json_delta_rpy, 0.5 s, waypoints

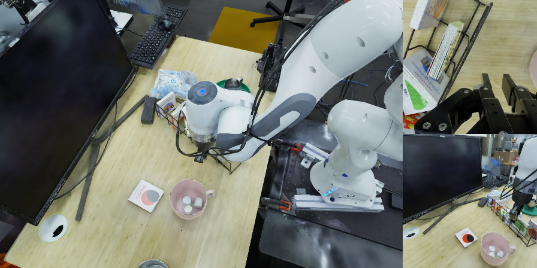R 441 90 146, -2 -5 -100, -1 100 -5, 22. Camera 319 494 972, 17 -49 -85, -95 -32 0

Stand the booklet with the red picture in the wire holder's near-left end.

{"arm": {"position": {"x": 55.8, "y": 33.2, "z": -20.5}, "rotation": {"roll": -0.3, "pitch": -3.0, "yaw": -38.5}}}
